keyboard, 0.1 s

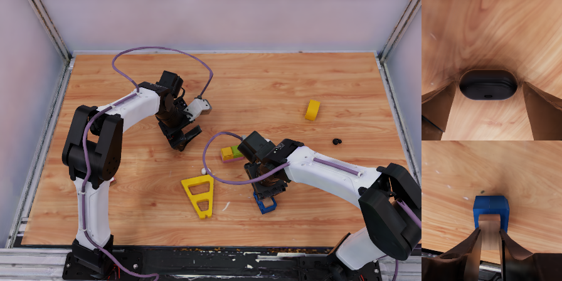R 125 895 348, -7 97 22, 93 -1 36, 24. L -131 924 555, 30 94 15, 46 -1 -89, 85. Camera 943, -2 86 50, 100 3 0

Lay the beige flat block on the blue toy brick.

R> z23 L> x40
